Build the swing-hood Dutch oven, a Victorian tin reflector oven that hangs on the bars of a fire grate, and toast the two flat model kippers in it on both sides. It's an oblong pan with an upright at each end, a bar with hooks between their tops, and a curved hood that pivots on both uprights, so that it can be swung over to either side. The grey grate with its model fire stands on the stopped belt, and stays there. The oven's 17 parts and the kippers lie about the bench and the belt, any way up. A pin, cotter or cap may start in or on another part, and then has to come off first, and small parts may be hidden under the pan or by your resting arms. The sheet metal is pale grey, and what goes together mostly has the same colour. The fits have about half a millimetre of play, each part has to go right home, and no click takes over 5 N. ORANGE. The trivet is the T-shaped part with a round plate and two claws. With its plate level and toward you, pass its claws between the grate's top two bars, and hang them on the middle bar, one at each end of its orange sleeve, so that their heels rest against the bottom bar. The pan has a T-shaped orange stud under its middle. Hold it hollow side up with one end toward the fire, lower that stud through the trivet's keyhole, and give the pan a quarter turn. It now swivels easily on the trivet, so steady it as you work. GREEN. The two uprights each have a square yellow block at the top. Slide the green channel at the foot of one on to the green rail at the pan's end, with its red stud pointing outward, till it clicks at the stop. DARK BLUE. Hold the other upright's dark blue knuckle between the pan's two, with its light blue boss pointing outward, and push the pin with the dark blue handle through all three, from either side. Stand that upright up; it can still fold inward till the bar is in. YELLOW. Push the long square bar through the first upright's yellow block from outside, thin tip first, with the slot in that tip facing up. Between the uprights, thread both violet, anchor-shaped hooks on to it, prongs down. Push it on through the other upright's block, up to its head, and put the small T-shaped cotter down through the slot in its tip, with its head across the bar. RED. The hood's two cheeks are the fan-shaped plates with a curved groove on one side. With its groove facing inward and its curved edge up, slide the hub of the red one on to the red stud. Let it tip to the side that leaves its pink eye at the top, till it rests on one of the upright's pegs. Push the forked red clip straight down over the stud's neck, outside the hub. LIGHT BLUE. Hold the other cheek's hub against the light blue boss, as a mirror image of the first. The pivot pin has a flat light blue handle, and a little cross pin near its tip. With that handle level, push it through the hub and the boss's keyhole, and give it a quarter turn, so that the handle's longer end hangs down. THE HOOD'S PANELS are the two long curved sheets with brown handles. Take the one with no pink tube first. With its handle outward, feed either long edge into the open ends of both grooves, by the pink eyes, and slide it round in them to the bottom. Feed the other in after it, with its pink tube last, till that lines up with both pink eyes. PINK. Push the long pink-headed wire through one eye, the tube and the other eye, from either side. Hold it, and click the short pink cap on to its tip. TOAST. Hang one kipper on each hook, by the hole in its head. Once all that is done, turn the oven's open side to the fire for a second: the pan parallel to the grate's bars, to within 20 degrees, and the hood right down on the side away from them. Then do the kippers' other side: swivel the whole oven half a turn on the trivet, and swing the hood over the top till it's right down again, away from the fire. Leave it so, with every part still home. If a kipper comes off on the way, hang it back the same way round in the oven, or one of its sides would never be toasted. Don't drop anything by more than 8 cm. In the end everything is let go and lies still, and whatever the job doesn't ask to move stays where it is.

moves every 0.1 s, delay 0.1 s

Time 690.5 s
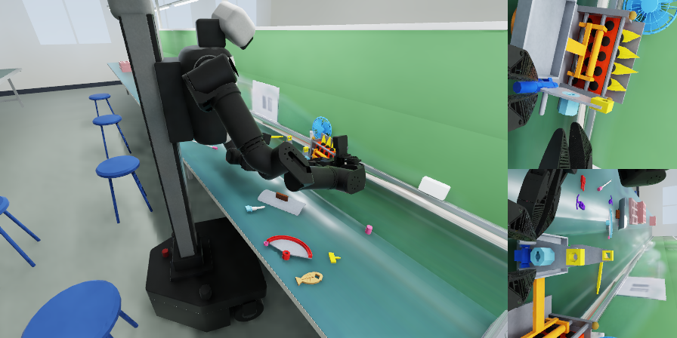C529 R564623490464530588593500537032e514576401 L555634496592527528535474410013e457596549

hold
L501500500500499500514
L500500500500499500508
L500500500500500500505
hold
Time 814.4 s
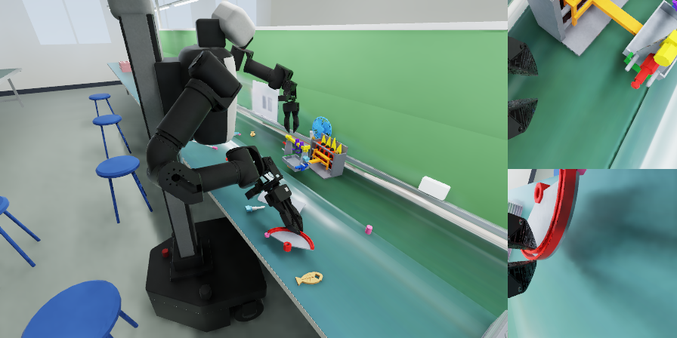C529 R539642397549567444564516575011e441574385 L557623573505597475414517548025e476530609

R535486573527497492490e517516509
R541474592534495490490e523519511
R543459606539493489490e527520512
R540443612541491489490e531520514
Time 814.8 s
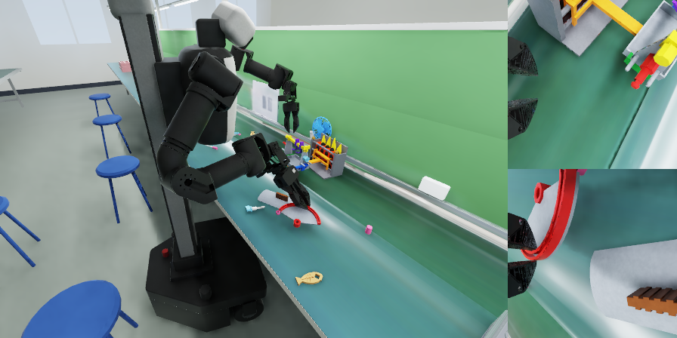C529 R553636429559577478560476577011e448580389 L557623573505597475414518548025e476530609

R534426613541490489490e534519515
R523414608541489489490e536517516
R512407599539488490490e535514516
R500409584535487493490e534512515
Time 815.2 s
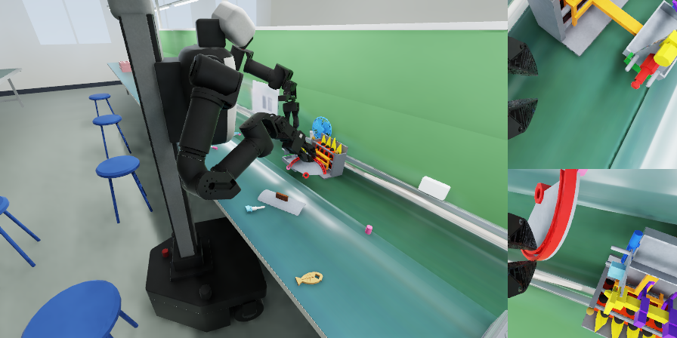C529 R564606474569565532543428554011e460587394 L557623573505597475414518548025e476530609

R493414569531487494490e531509514
R489426552525489496490e527506512
R488444536518492497490e521504509
R492466521510495498490e513502506
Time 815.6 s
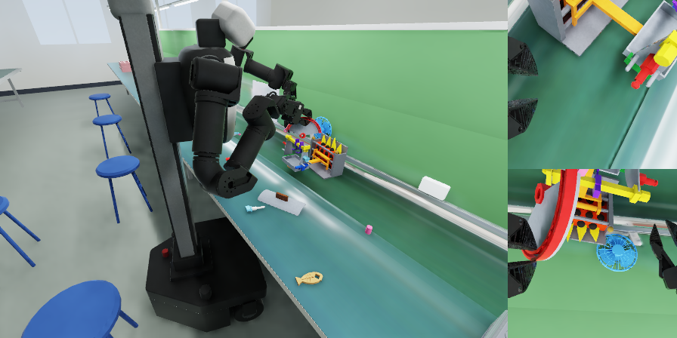C529 R561574500565540565531408526011e471590399 L557623573505597475414518548025e476530609

R496487509504497499490e506501503
R500496502
hold
hold
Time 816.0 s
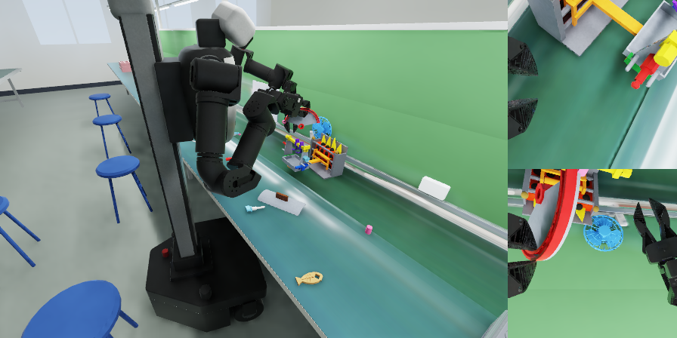C529 R560568503563534569528406521011e474591401 L557623573505597475414518548025e476530609

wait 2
R500502504500499501490e503501502
R499506514502497504490e508502505
R497511527504494507490e516503509
R496515540506492510490e524502513
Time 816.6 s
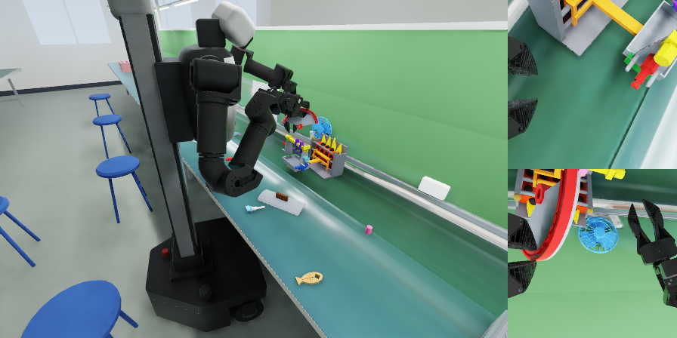C529 R559570507559536572531407520011e477591402 L557623573505597475414518548025e476530609

R494519549507490513490e531502516
R491522556506488515490e537500519
R490526559505488517490e542497521
R489530559503488518490e545493523
